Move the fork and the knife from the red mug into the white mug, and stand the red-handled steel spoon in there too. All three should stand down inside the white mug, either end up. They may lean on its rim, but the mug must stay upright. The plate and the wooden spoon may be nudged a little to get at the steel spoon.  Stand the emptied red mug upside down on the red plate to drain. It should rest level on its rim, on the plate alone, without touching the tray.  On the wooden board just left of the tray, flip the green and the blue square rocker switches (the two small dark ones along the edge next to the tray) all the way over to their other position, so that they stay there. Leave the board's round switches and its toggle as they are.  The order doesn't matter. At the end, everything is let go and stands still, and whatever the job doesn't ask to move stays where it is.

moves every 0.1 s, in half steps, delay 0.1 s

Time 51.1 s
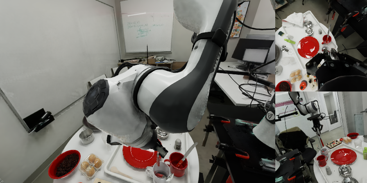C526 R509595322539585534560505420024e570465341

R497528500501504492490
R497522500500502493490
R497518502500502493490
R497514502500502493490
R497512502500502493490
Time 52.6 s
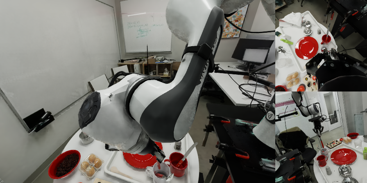C526 R509599322543584534559502419024e566470341

R504496502e507490492
R504496502
R503496500
R503494498
R502494496
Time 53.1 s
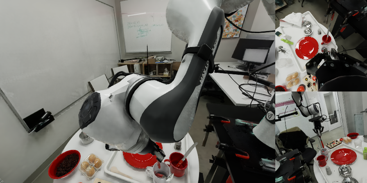C526 R509599322543583534559503419024e566470341

R503496498
hold
R503504500
R503504500
R500506500
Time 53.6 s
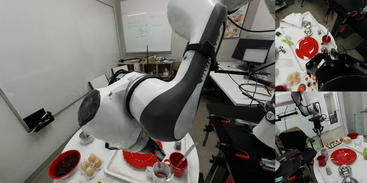C526 R509598322543583534559502419024e566469340

R499504498
hold
hold
hold
hold
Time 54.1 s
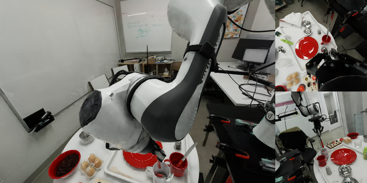C526 R509599322543584534559502419024e566469340

hold
R498526497
R495554496
R491578492
R487596490
R483600488
R477596490
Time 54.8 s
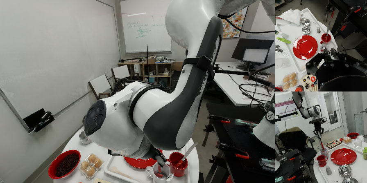C526 R510606321543584533559501419024e564472340

R477574492
R478562494505504504490
R479554496505504504490
R480550497505502504490
R483542498
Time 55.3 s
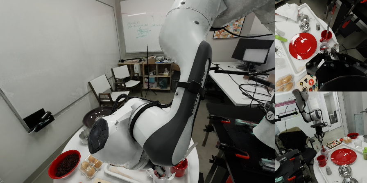C526 R509617320543584533559501420024e559480339

R485540496
R486538498
R486538498504504502490
R486540498504504502490
R486540498504504502490
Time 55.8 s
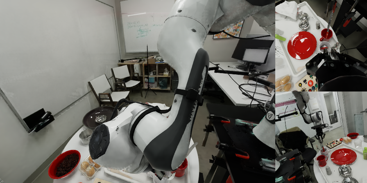C526 R509621320543584532559501420024e558482339

R486538498505502504490
R486532498505502504521
R488528497505502504521
R488522497504502502521
R487520500504502502514
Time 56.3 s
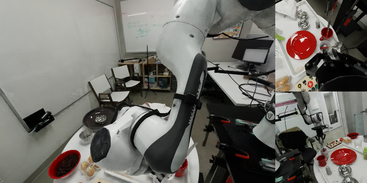C526 R508623320543584532559501420040e557484339

R487520500
R489520498
R492520499
R495516496
R498508497
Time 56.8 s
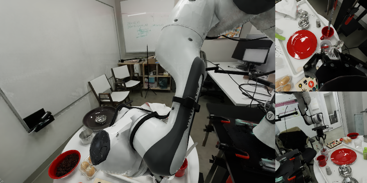C526 R507625320542585533559503419045e556486339

hold
R500494500
R503490500
R504490502
R506492501
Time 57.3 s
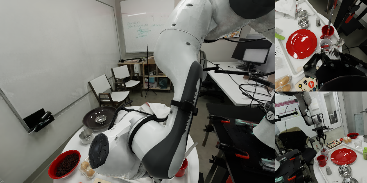C526 R506626320542584533559503419045e556488339

R505494504
R502494503
R502496503
R502496503
R502496503
R502496503
R502496503
R502496503
R504498502
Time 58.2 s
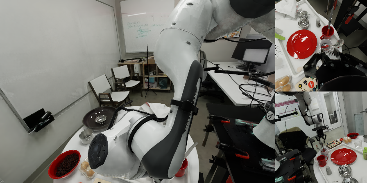C526 R506626320542584534559503419045e556487339

R504500499
R504500499
hold
hold
hold
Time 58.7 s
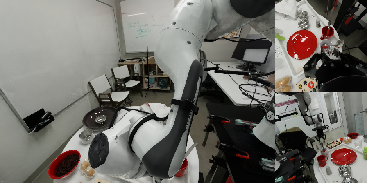C526 R507625320542584534559503419045e556486339

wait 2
R492474493
R485448486
R485422486498500501500
R490408487497502502500
R517404502492504509505
R544406519488504514505
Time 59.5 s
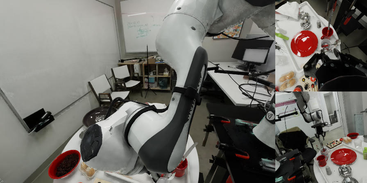C526 R504614318540586533558504419045e561479340

R569420536483506518500
R584434545480506523500
R592442549481506524500
R597458550479506526500
R598468547479504528500
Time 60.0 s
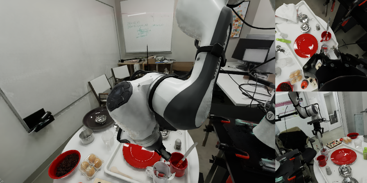C526 R515603325530593523554503416050e575462346

R588478541480504527500
R586494541480504527500
R580508540480504527500
R574516539480504527500
R570528540480504527500
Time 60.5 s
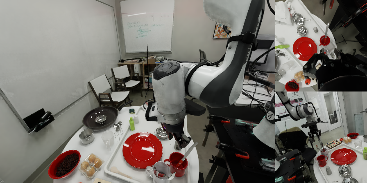C526 R530603333518598512551501414050e590450348

R561534542483504528500
R552536539486502525500
R537530530488502521500
R522528519492502516500
R506528511494502512500
